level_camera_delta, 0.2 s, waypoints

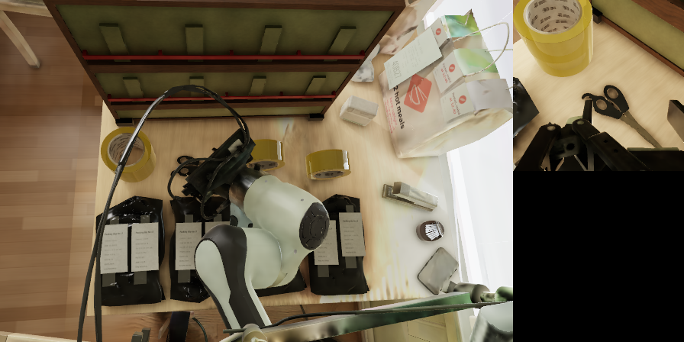R -15 780 225, -50 72 48, 68 -2 74, 73. Camera 899, 13 96 26, 99 -13 0

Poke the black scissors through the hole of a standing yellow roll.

R454542521494460469501
